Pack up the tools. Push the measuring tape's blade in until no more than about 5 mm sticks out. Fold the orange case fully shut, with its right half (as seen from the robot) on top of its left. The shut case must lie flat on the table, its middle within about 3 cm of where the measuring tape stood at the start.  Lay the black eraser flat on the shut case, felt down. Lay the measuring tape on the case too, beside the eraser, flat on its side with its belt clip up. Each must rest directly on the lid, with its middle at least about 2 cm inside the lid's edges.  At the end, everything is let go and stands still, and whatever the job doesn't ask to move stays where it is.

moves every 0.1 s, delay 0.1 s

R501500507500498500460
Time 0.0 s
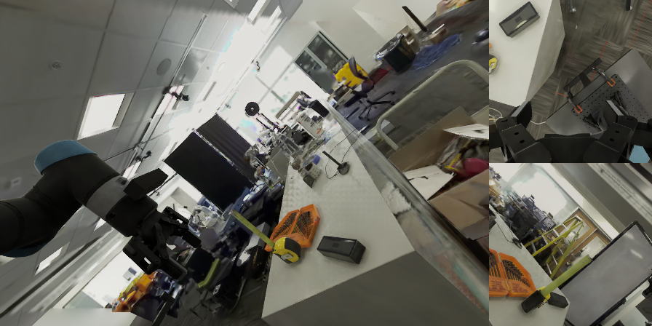C504 R440521339502600500492500400085

R502500514500496500460
R504500534500490500460
R506500551500485501490
R508500574500479501460
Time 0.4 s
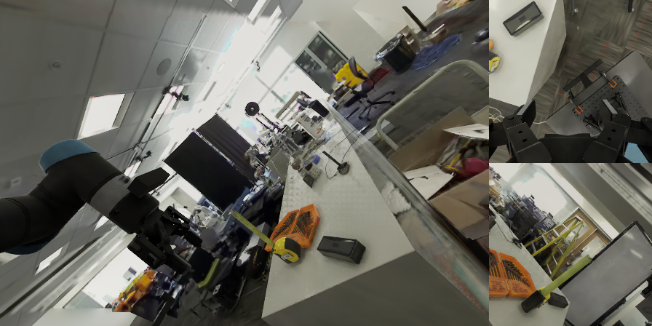C504 R441521343502600500496500400068

R510500592500474501460
R511500605500470501460
R511500613500468501460
R511500617499467501460
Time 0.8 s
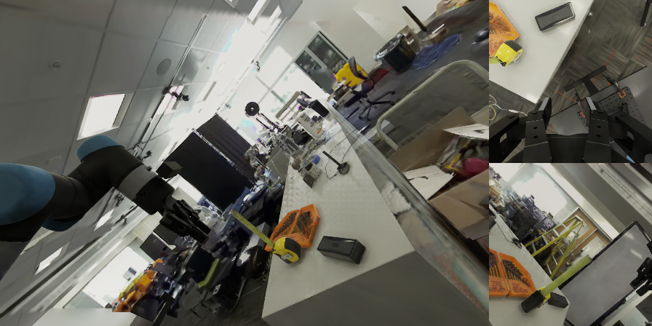C504 R444520362501600500516500401034

R511500618499467501472
R510501611499469501487
R509501603500471501494
R506502582500477501500
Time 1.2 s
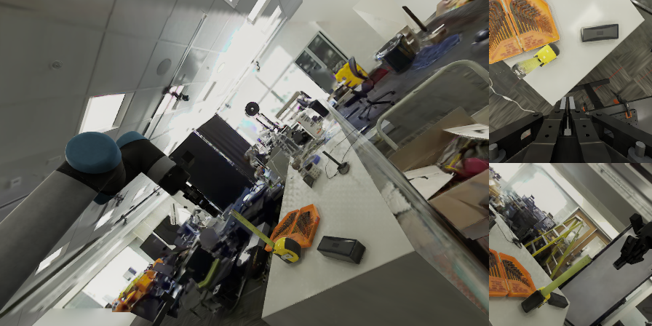C504 R446520390501600500542500409002

R504502563500482501500
R502502541500488501500
R501502524499493501500
R500502513499496501499
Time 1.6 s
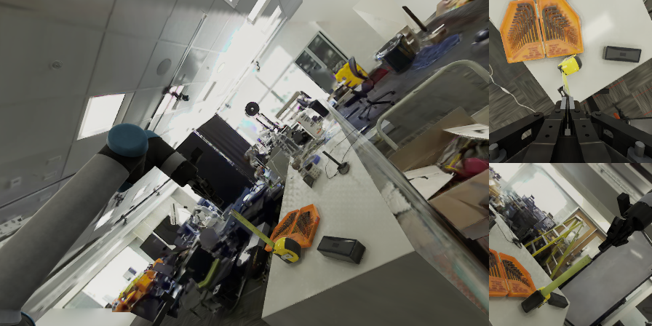C504 R448520407500600500556500417001

R500502506
R499502503
R499502501
R499502501
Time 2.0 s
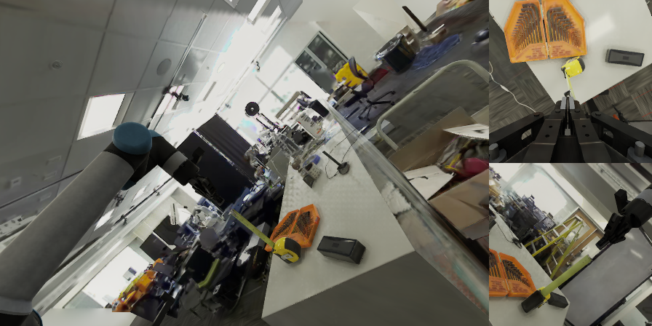C504 R448520409500600500558500418001

hold
hold
hold
hold
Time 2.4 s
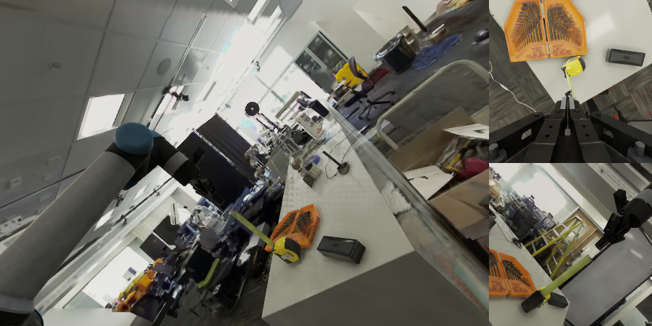C504 R448520409499600500558500419001

hold
R500502499500495500499
R500504498500491500499
R499509497501478500499
R498514496501468500499
R497520496501466500499
R497525496500467500499
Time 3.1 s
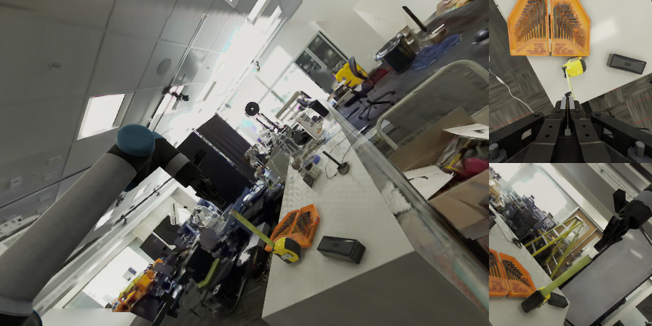C504 R448522409499600500570500428001

R497535498500476499499
R498543500500485499499
R498554502500492499499
R498564503500496500499
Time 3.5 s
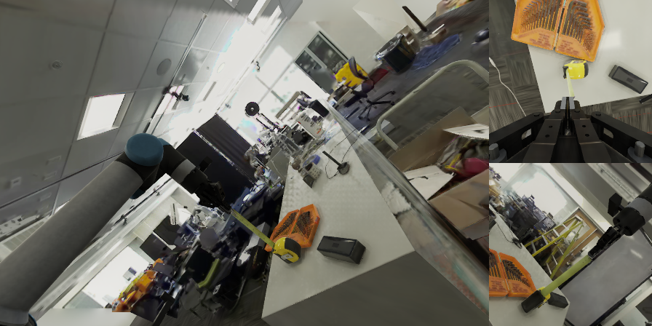C504 R447530408500600499584500446001

R498571504
R498575504
R498578505
R497579505
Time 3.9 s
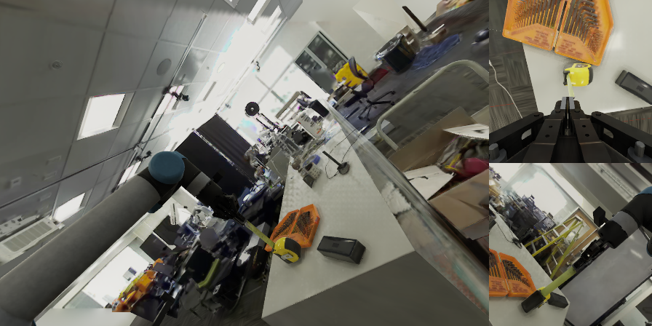C504 R447546410500600500585500448001

R497573505
R497566504
R498555503
R498546502
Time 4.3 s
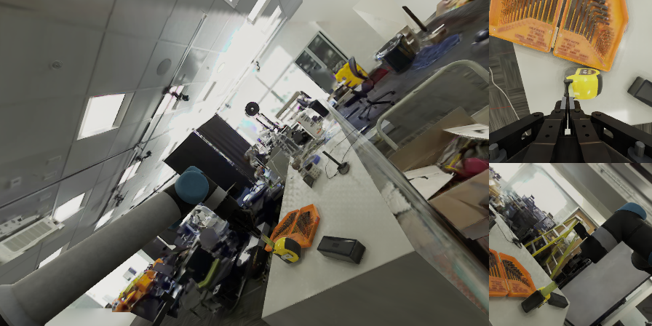C504 R447563411500600500585500448001

R498534501
R498525501
R498519501
R498515500
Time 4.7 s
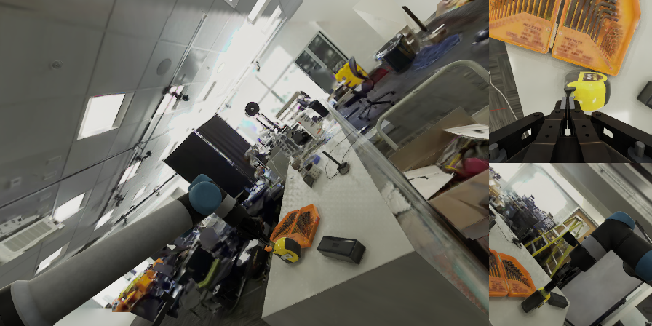C504 R447572411500600500585500448001

R499512500
R499509500
R499507500
R499505500
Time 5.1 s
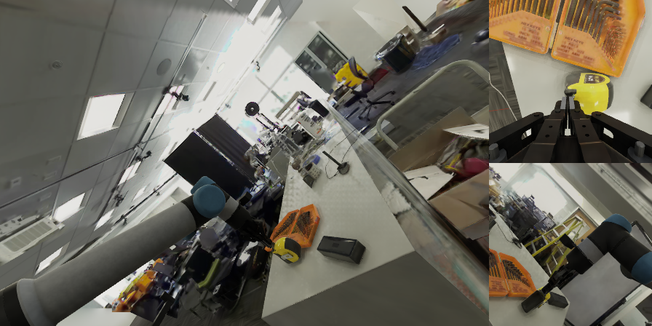C504 R446574412500600500585500448001

R499504500
R499503500
R499503499
R499502499
R499502499
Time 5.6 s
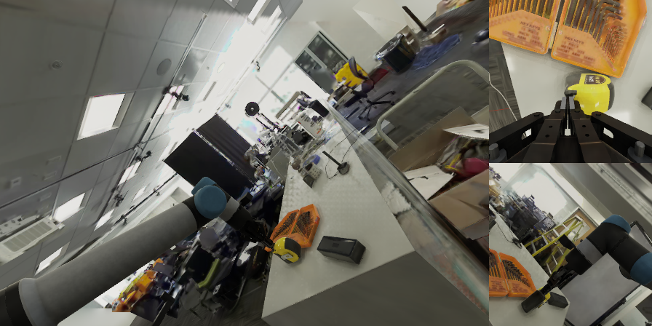C504 R446575412500600499585500448001

hold
hold
hold
hold
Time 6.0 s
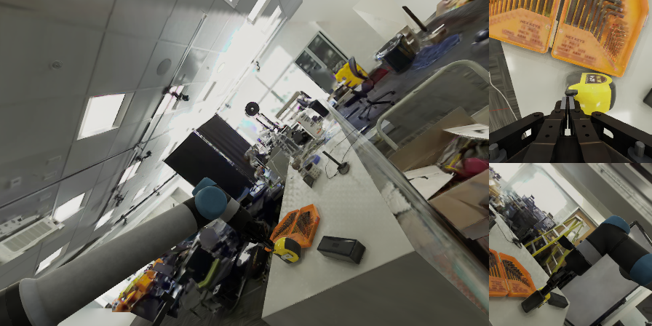C504 R446576411500600499585500448001

hold
R500492500
R500485500
R505477501501501500521
R510469502501502499521
R527478504501506499521
R542490505501510499521
